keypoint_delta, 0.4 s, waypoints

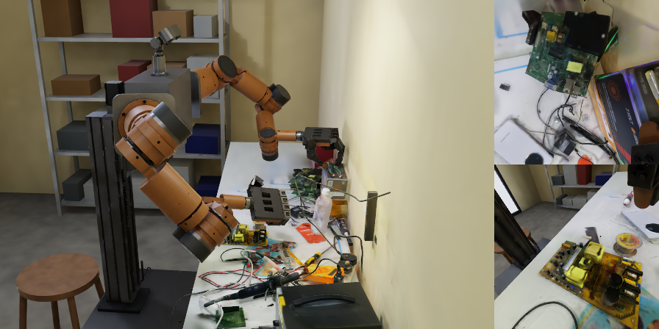R 70 822 1763, -30 60 74, -80 -58 14, 68, tips -95 -69 153, -115 -139 155, -92 -160 153, -37 -90 43, -19 -109 35. L 365 740 2024, 14 98 -13, 92 -8 38, 42, tips -96 77 147, -99 120 152, -75 137 148, -37 90 42, -18 109 35. Camera 951, 0 34 94, 100 0 0

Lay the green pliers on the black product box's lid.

R500500500496498501504503499t500499499i499499500r500500500l500500499 L490500500495501498504500501t500500500i500500500m500500500r500500500l500500499
